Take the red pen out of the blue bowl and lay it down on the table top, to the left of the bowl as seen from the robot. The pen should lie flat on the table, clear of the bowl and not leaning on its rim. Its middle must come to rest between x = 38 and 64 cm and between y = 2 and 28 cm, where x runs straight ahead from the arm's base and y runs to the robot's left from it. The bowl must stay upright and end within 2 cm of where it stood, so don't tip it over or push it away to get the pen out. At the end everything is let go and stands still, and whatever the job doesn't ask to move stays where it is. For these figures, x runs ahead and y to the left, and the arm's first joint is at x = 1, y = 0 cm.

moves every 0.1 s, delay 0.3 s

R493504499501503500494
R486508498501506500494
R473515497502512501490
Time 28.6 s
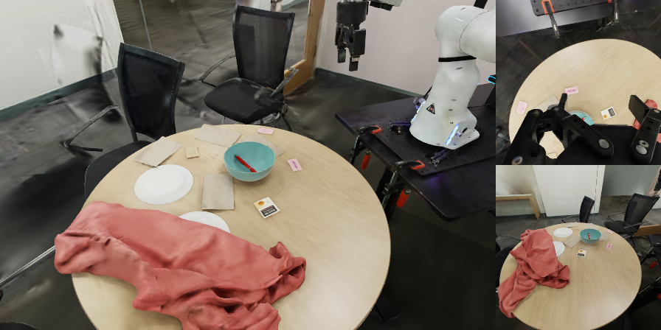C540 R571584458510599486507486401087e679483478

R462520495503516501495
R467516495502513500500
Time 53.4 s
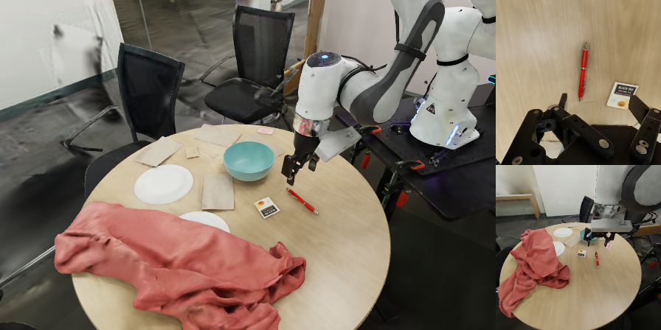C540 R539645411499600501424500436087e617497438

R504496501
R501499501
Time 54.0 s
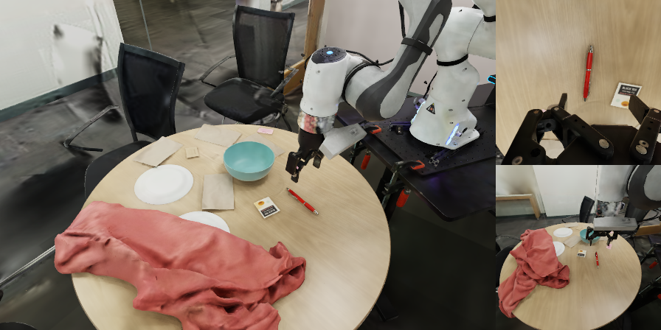C540 R542643412500600502423501437087e619495440

R498502500
R498502500
R498502500
R498502500
R498502500
R498502500
R498502500
R498501499
R498501499
R497500499
R497500499
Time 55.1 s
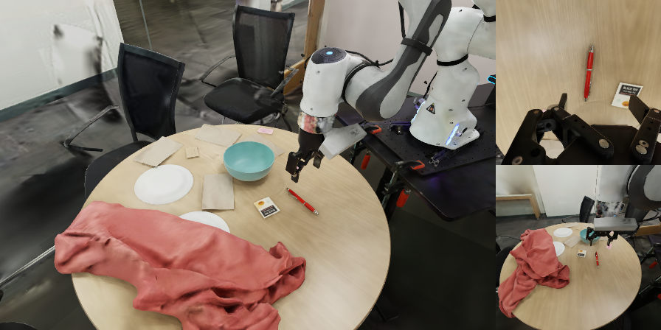C540 R542643412500600502423501437087e619495440

R497500499
R498500499
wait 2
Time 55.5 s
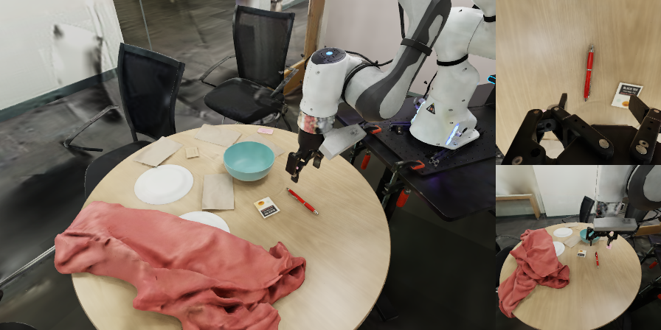C540 R542643412500600502423501437087e619495439

hold
hold
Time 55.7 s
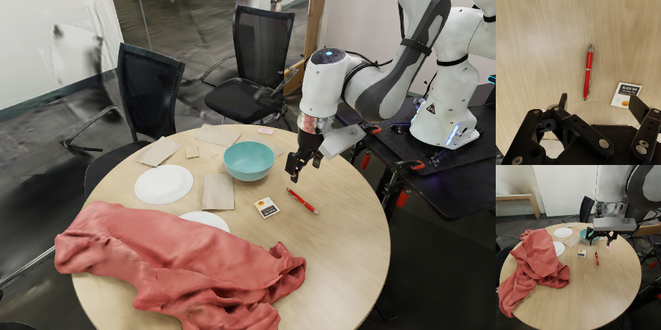C540 R542643412500600502423501436087e619495439

hold
hold
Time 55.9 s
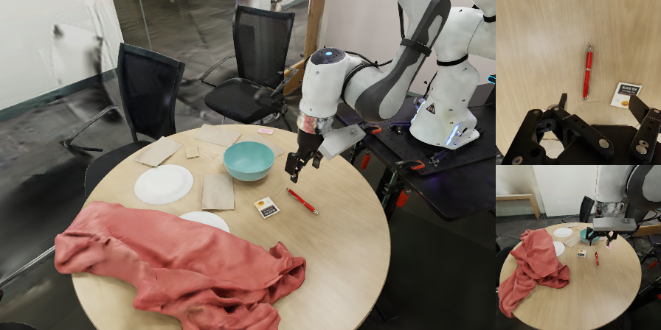C540 R541643412500600502423501436087e619495439

hold
hold
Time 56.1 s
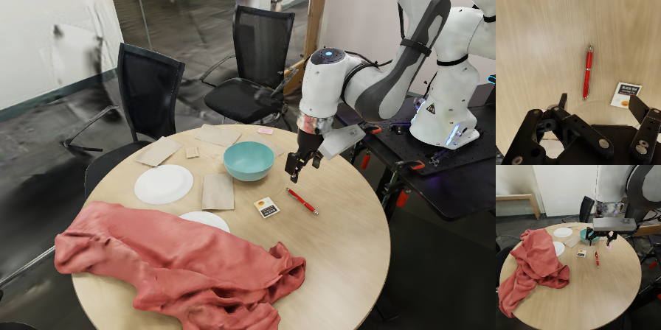C540 R541643412500600502423501436087e619496439

hold
hold
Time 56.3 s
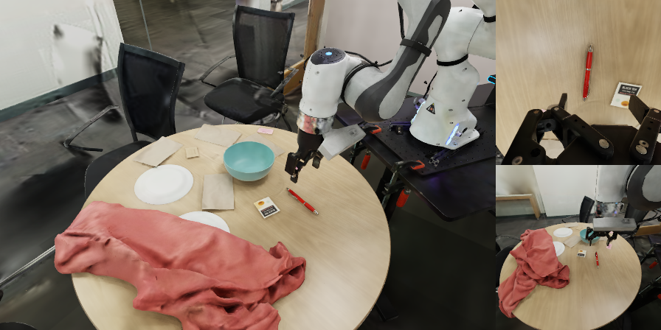C540 R541643412500600502423501436087e619496439

hold
hold
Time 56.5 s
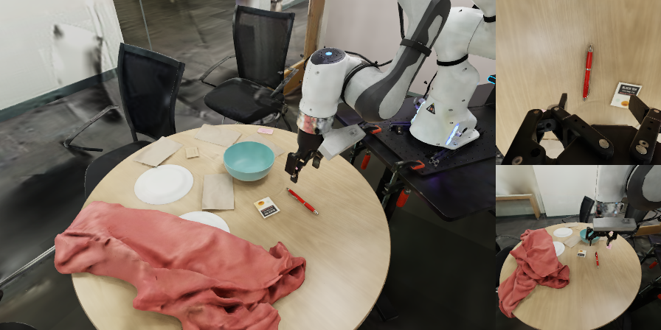C540 R541643412500600502423501436087e619496439

hold
hold
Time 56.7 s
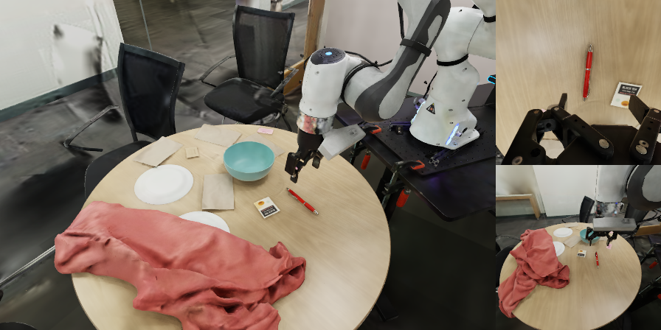C540 R541643412500600502423501437087e619496439

done
